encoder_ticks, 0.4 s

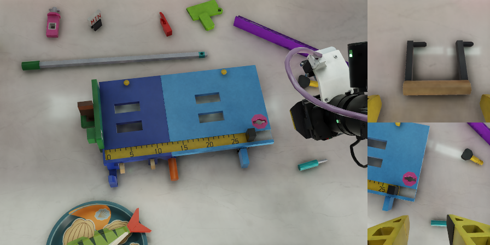R joints 8 76 66 -50 -7 -11, 324 -248 178, 47 18 -87, 34 -94 -1, 34. L joints 15 134 99 -14 11 11, 581 425 25, 65 -2 -76, -2 -100 1, 92. Camera 3 2 859, 40 -5 -91, -3 -100 4
2134,2916,2800,1473,1972,1925,34,2215,3576,3170,1883,2171,2179,92

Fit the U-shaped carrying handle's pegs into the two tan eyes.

2134,2916,2800,1473,1972,1925,34,2205,3612,3204,1893,2170,2170,92
